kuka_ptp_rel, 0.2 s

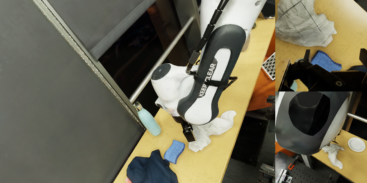R joints -7 45 13 -109 -19 152 -15, 603 76 160, -1 1 -100, -56 83 1, 88. Camera 332 358 777, 67 -44 -60, -73 -51 -45

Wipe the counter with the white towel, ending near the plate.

PTP_REL {A1 -0.04, A2 -0.01, A3 0.03, A4 -0.03, A5 -0.06, A6 0.02, A7 0.02}
GRIP(88.2)
